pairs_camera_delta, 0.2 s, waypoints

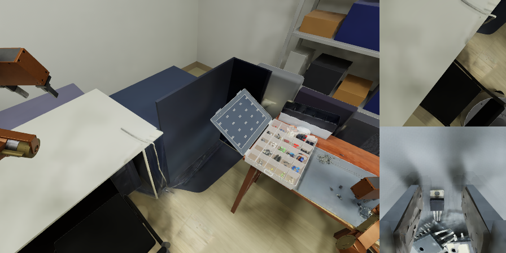R 675 289 708, 1 69 72, 100 -3 2, 23. L -454 -99 543, 3 41 91, 100 0 -3, 84. Base. Camera 728, 0 -70 -72

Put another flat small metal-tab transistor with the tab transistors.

R: position x=+0 y=+3 z=+2 grip=+1 | L: position x=+0 y=+0 z=+0 | base forward=+0 left=+0 turn_left=+0.0
